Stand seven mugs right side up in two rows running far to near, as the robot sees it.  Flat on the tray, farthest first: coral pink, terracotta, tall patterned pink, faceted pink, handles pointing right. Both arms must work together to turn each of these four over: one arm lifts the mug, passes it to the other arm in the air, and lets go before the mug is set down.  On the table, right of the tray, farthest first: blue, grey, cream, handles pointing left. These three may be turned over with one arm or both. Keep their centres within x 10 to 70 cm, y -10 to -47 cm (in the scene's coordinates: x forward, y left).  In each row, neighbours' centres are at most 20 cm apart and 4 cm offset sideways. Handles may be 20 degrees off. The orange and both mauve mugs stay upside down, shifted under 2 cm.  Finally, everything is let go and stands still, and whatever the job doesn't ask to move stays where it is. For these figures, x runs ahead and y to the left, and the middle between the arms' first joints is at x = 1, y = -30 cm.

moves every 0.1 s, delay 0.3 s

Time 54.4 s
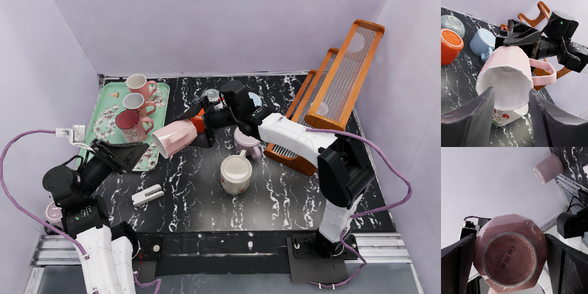C559 R470655357406534504527582449076 L447641339555491583556430456039

R499457496509493511490 L499492503
R499457496509493511490 L497492503502497500500
R499457496509493511490 L497492503502497500500
R499458496509493511490 L497492503502497500500
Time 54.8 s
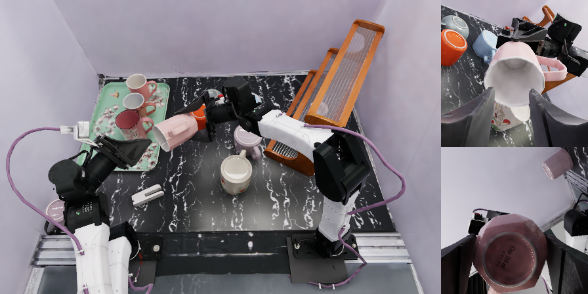C559 R470653359405531503525582449076 L448642340554492584555428458039

R499458496509493511490 L497493503501497500500
R500461495508493510490 L497494503
R501470495507494508490 L498494502
R502482495504496505490 L499497502
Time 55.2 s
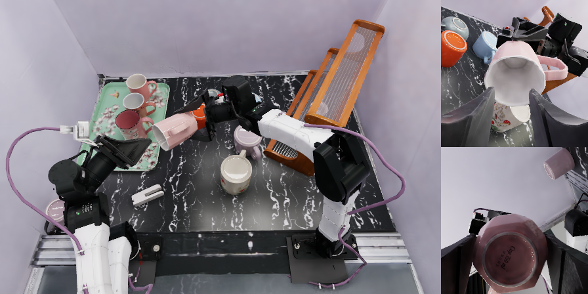C559 R470651359405530503524583450076 L448641341553491584556429457039

R502492496501498502490
R502496497 L500502501
R502497498 L500502500
R501497499
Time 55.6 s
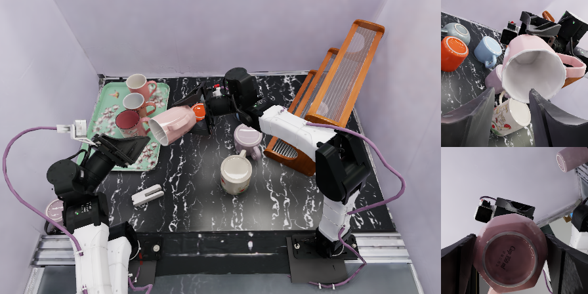C559 R469644359402522500520588457076 L447639341552490585557430457039

R501498499
R501498499
R501498499
R501498500
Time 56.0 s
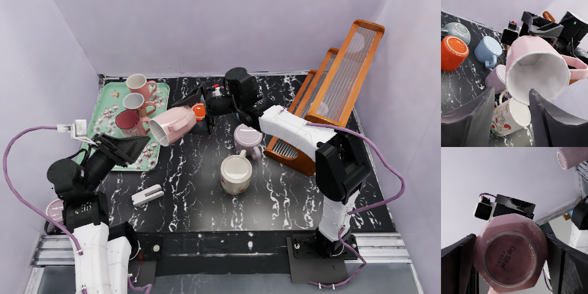C559 R469643359402522499520588457076 L447640341551490585557429458039

R501498500
hold
hold
R500503501
